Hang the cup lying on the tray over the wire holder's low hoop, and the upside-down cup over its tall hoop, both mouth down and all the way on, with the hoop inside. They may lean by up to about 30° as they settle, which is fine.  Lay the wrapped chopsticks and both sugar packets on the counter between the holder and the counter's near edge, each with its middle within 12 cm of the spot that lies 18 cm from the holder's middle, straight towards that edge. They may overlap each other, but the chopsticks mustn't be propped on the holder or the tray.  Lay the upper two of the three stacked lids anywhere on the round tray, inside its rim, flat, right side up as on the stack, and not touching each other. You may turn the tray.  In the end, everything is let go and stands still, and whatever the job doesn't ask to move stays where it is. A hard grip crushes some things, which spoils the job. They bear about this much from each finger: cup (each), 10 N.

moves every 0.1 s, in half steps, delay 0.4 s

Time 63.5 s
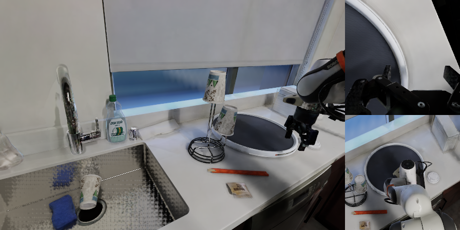C524 R643599406499600500497500400085e640468308

R655530618
R639536608
R623542602
R587548578
R556552559
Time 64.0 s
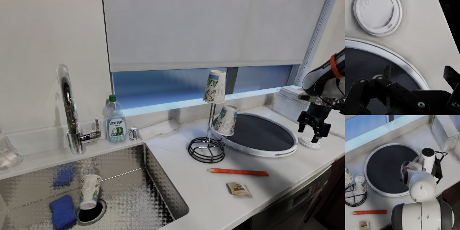C524 R668601423499600500497500400085e642476322

R527546540
R512536526
R507520519
R507510515
R510504512
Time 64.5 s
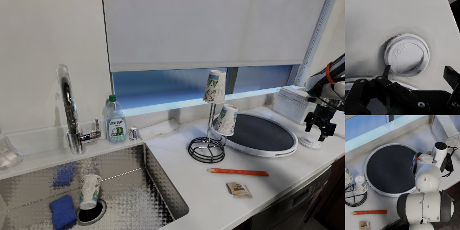C524 R684608434500600499498499400085e646486334

R509502511
R511502510
R511502510
R510504508
R507504507
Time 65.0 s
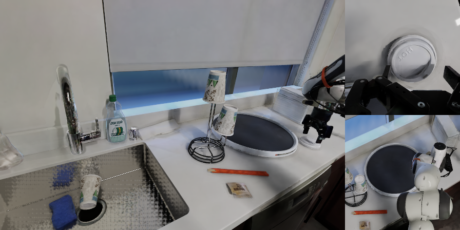C524 R684610435501600498498498400085e647489337

R503504505
R499502506
R498500504
hold
hold
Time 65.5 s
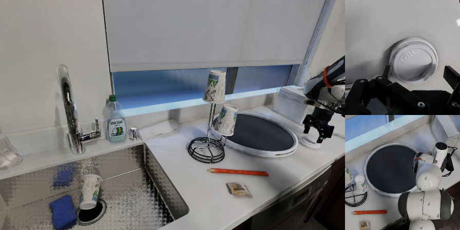C524 R685611436500600499499499400085e648489337

hold
hold
hold
R502506499
R504512500
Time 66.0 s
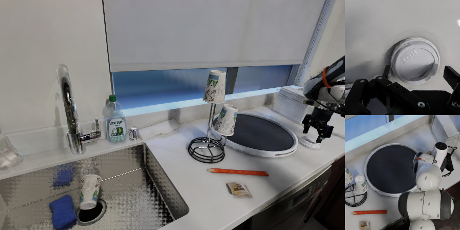C524 R685611436500600500500500400085e648490338

R504520500
R503526501
R503526501
R501526502
R501516502
R501510502
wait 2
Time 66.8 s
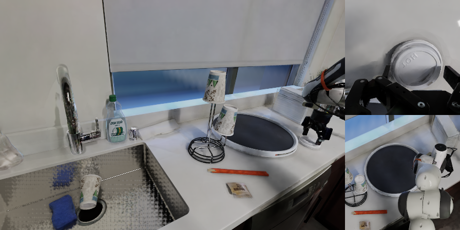C524 R685615436500600499499499400085e648491339

R499498503501500502474
R499498503501500502474
R499498503501500502477
R500500500501500502478
R500500500500500500478
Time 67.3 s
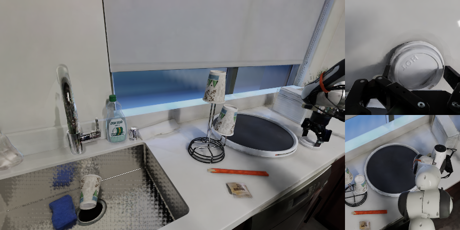C524 R686616436501600499499499400082e648492339

R500500500500500500478
hold
hold
hold
hold
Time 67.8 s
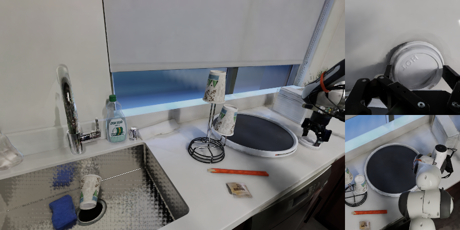C524 R686616437500600500499500400082e648492339

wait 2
R499496498
R499492498
R499482498
R499474498
R501458497
R500444493
R500436488
R499434484
R503450482
R505466478493500497490
R507482477493500497490
R507490477492500495490
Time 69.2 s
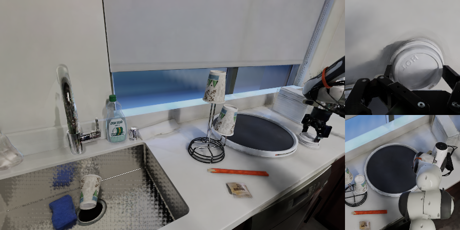C524 R685609439499600502499502400082e648490338

R507492477492500495490
R508492479492500495490
R505490482495500496490
R501490487
R497492492
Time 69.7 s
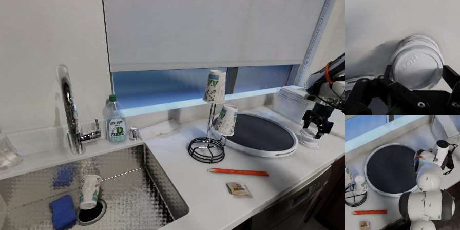C524 R685606438499600502500502400082e648488336

R496496493
R494500494
R498502497
hold
hold
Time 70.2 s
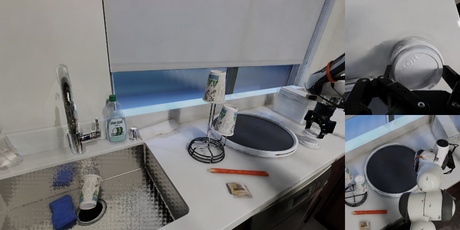C524 R686605437500600500500500400082e648487336

hold
hold
hold
hold
hold
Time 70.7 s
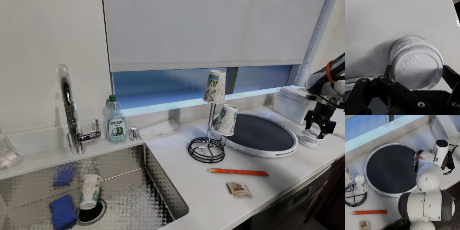C524 R685605436500600500500500400081e647487335

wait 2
R481496503
R462490503
R411484504
R367480503
R328488502
R310500499
R325522497
R347542497
R404554497
R451560500
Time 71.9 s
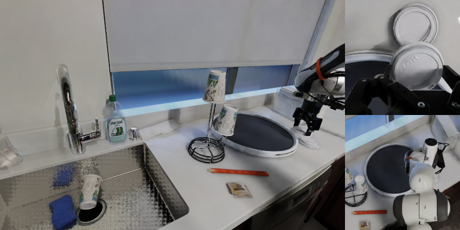C524 R662602438500600500500500400081e641485333

R489552505
R504542507
R505528508
R504518510
R504512510501502502514
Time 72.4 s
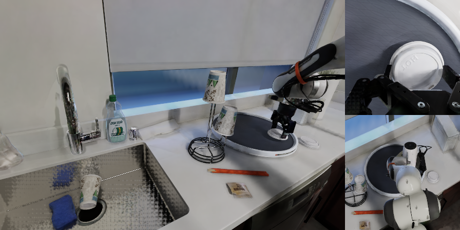C524 R641609437500600500500500400081e634485333

R504512510
R501510509
R500510507
R495506508
R495502508
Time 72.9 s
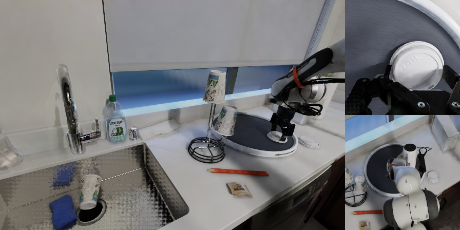C524 R642611437501600500500500400085e633486334

R495500508
R498498504
hold
hold
hold
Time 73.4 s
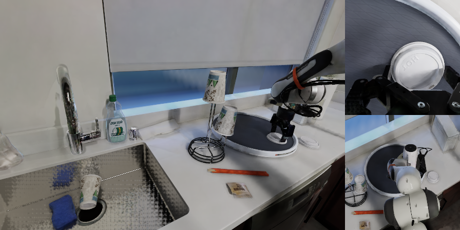C524 R642612438500600501500501400085e634487334

hold
hold
hold
hold
hold
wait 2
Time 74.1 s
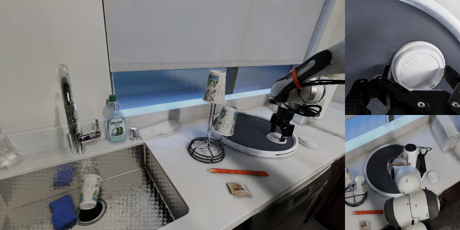C524 R642612438500600501499501400085e634487335

hold
R502490496
R506482498
R538464497
R569446497
R616442493
R649444489
R668460486
R672478484
R648500487
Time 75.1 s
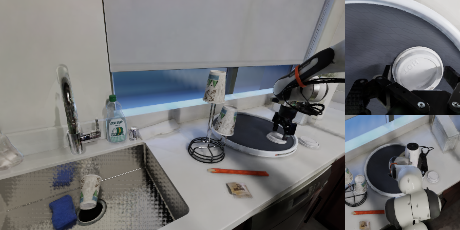C524 R649609439500600500498500400085e637487334

R624516490
R580532499
R548546505
R520542509
R506536513
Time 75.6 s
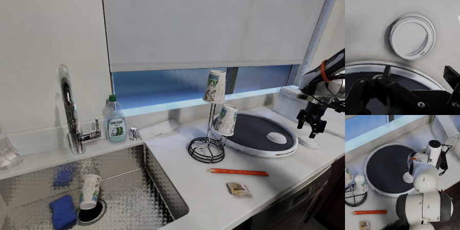C524 R680605436500600500497500400085e646486334

R502520515
R502508515
R504502514
R504500514
R504500514
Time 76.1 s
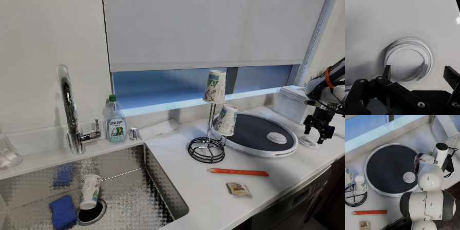C524 R685612434499600498498498400085e649489337

R504502510
R502502506
R502502503
hold
hold
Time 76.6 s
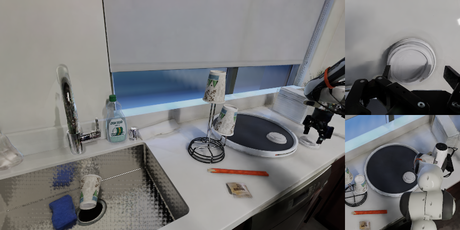C524 R685612436500600500499500400085e649489337

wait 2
R499504503497500499500
R500508507
R499518506
R499526503
R500528500
R500526500
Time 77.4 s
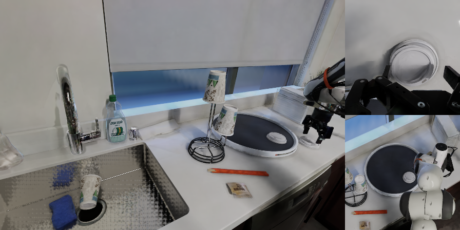C524 R686612437500600501500501400085e649490338

R499516503
R499508503
hold
hold
R500498500501502502474
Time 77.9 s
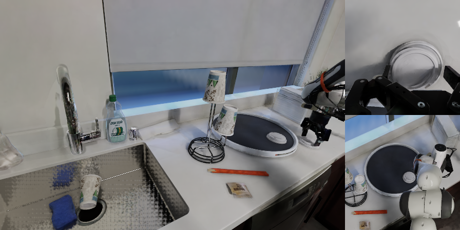C524 R686617437500600499500499400085e649492340

R500500500501502502474
R500500500500502500477
R499500498500500500478
R499500498500500500478
R499500498500500500478
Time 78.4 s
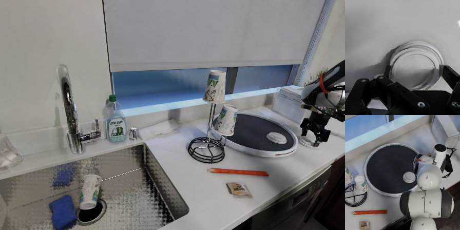C524 R686617438500600500499500400081e650493340

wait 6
R499496498
R499492498
R499484498
R499474498
R499458498
R500442496
R498434494
R500432488
R502448485
R504466483493500497490
R507480481493500497490
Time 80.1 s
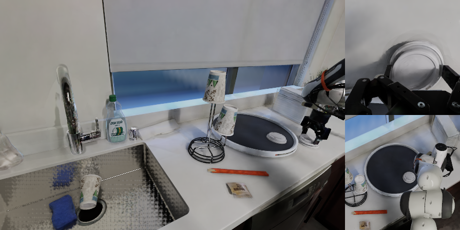C524 R685612439499600502499502400081e650491339

R509490480492500495490
R510490482492500495490
R508490483492500495490
R508490486495502496490
R505490492
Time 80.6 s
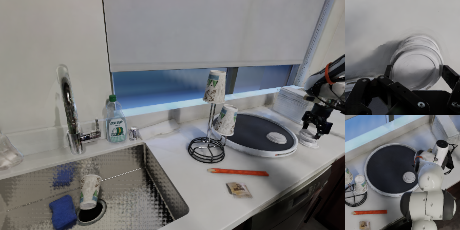C524 R684607440498600502500502400081e650489337

R501492497
R499496498
hold
R497502499
hold
